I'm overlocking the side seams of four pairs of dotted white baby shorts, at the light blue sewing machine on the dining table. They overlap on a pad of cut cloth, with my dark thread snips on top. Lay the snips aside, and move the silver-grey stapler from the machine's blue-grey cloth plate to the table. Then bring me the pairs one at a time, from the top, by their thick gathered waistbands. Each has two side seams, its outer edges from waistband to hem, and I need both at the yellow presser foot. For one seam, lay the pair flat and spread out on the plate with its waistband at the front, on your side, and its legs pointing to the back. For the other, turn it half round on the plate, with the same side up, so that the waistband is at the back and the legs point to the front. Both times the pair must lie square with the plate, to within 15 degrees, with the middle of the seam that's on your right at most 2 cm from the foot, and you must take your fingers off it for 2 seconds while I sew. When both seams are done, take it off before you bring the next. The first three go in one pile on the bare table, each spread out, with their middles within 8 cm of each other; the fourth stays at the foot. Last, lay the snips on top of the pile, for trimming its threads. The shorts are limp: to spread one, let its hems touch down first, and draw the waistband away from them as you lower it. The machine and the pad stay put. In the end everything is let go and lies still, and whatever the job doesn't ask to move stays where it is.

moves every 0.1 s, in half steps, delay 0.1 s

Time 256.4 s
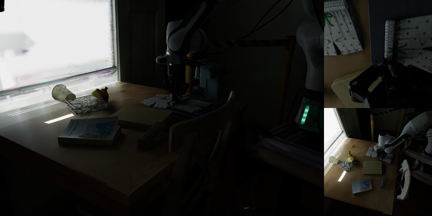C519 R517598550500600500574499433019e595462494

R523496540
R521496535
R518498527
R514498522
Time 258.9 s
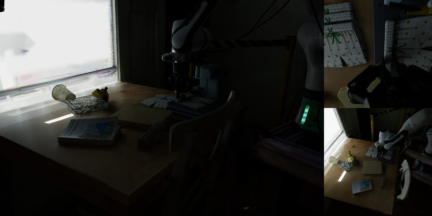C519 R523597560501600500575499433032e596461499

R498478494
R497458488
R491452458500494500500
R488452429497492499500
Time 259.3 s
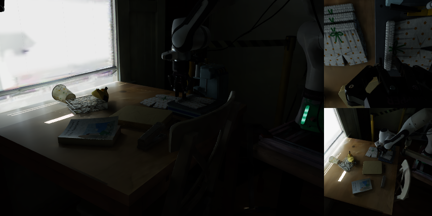C519 R523594560500600501576501435038e597460498

R491466426496492500500
R492478414495492498500
R494488414497490497500
R492492414497490497500
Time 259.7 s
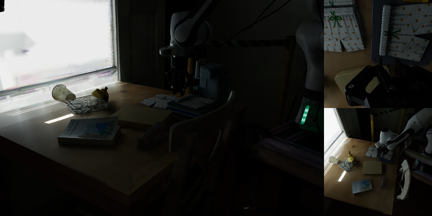C519 R520589549499600501580502439038e602456496

R488498408498490496500
R484504405498488496500
R484508409498488496500
R484516416499490498500
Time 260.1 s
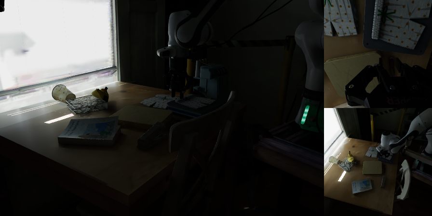C519 R518589536500600501584501446038e604454492

R485522428499492498500
R486524441500492500500
R487526453500494500500
R489524468
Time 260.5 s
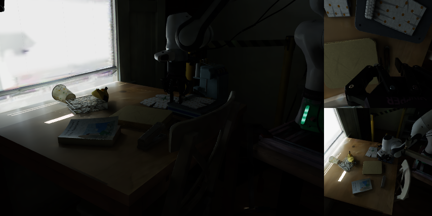C519 R516591524500600500587500452038e605455490

R488524477502498499500
R488524481
R489526485502500499500
R488526486
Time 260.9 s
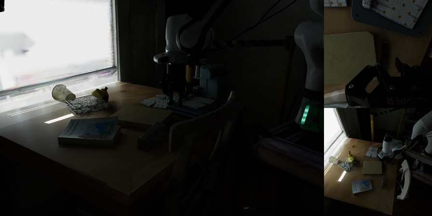C519 R516592519500600499589500454038e604455489

R488528486502500499500
R488528486
R486528488
R488524492
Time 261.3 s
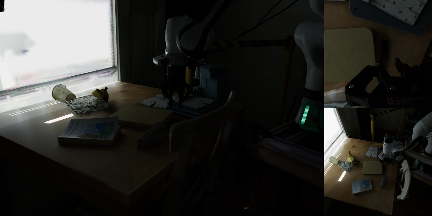C519 R515593517500600499590500456038e604455488

R488522496
R487518499
R487518501
R487518501
R487518501
R487516501
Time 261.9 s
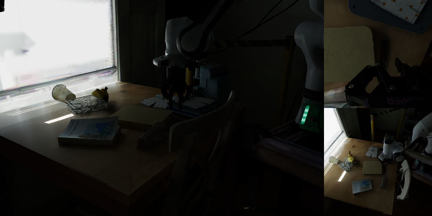C519 R515594516500600500590500456038e603456488

R487512501
R490508502
R494502502
hold
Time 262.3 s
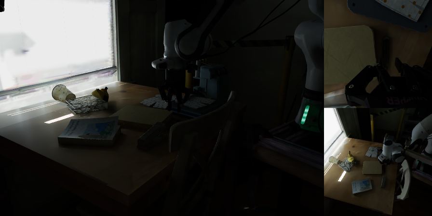C519 R514597516500600500589500455038e601458487

R501496502
R502496499
R504496498
R505496496
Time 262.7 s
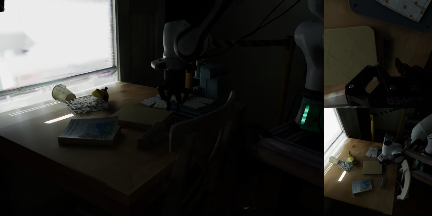C519 R513597516500600500589500454038e601458487

R505496496
R505496496
R503496497
R504496498
R504496498
R504496498
R504496498
R504496498
R506498500
R506500500
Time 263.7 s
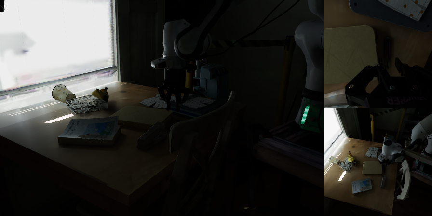C519 R513596516500600500589500454038e601458487

R506500500
R504500500
hold
hold
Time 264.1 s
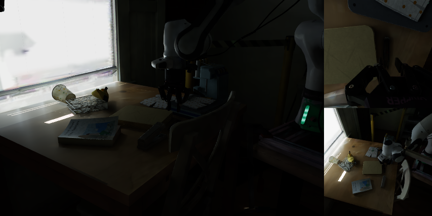C519 R514596516500600500589500454038e601458487

hold
R505522507499496498500
R509542511499494498500
R509542511
R504550516
R499554518503498503500
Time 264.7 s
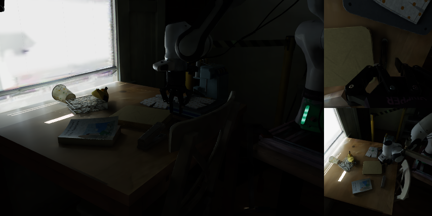C519 R516599516502600498590497456038e600458488

R494556518504498505500
R494554518506498504500
R492548516506498504500
R488542514506498504500
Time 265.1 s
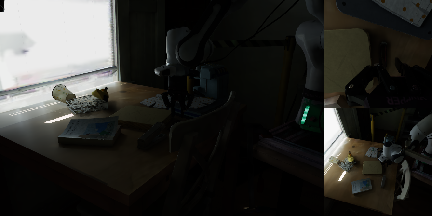C519 R518604517502600498590497457038e598460489

R486538512504498505500
R486536512504500505500
R486536512504500505500
R484538513504500505500
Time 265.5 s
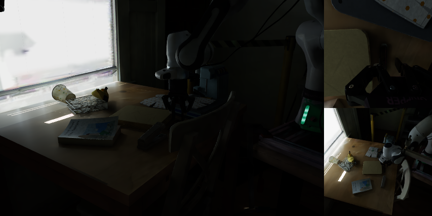C519 R518607517502600498591497458038e597461489

R484534513504500505500
R484528513504500505500
R484524513506500504500
R481520512504502505500
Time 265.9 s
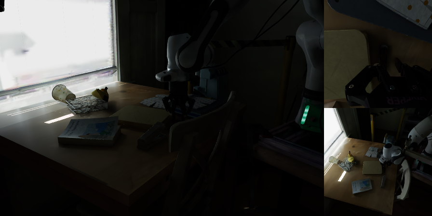C519 R519609518502600498591497458038e596462489

R482520510504502505500
R482520510504502505500
R485518511
R488514507
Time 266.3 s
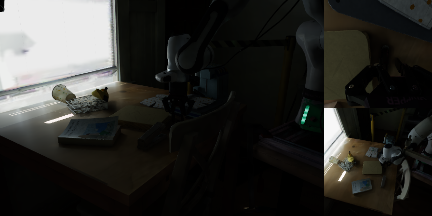C519 R518610518501600499591499458038e595463489

R492508506
R494502502
hold
R499494498
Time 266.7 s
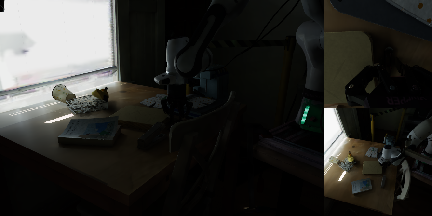C519 R516612519500600500591500458038e593465488

R502494499
R504496498
R504496498
R504496498
R504496498
R506496498
R506496498
R506496498
R506496498
R506496498
R506496498
R504496498
R504498498
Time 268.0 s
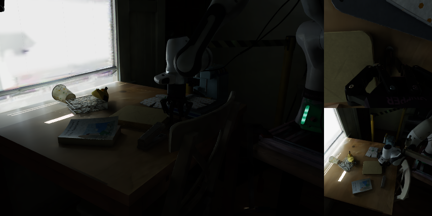C519 R516612519500600500591500458038e593465488

hold
hold
hold
hold
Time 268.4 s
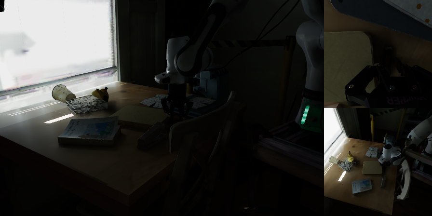C519 R516611519500600500591500458038e594464488

hold
R500500500502498499462
R500500500502498499462
R500500500502498499466
R500500500502500499476
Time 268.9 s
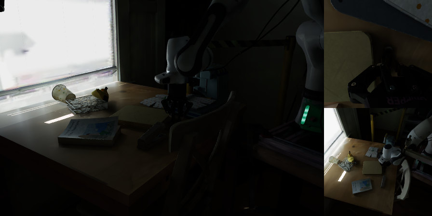C519 R517611519500600500591500458021e594464488

R500502500502500499483
R500502500502500499483
R500502500500500500483
R500502500
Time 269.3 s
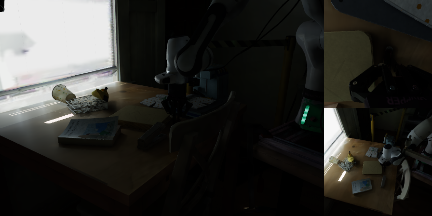C519 R517611519500600500591500458017e594464488

R500502500
R500502500
R498502501
R498500501
R498500501
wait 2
R499478503500504500490
R499454507500508500490
R496428517500522500490
R496410528499534498490
R498400536499544498490
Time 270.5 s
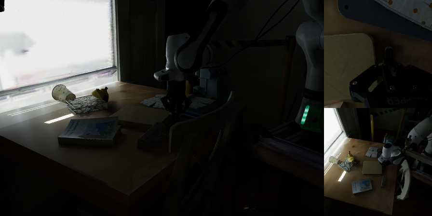C519 R515607521500600501588501453017e596462489

R497400540497550499490
R496414552497554499490
R494430559497556499490
R490452574499556498490
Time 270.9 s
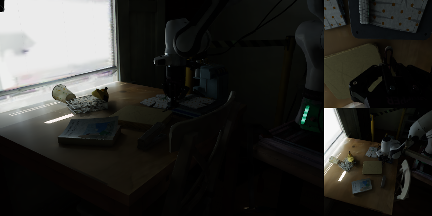C519 R515594528499600500574501433017e601457491

R487468583501556497490
R486482560501540497490
R482494566501540497490
R477502575501542497490
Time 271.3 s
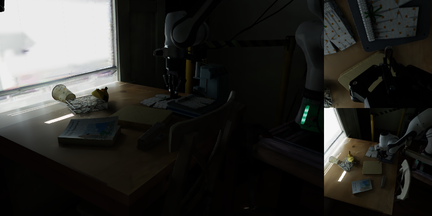C519 R514589539499600500556500417017e601456493

R477506564501536497490
R472506574499538498490
R471506581499544498490
R473506565499536498490
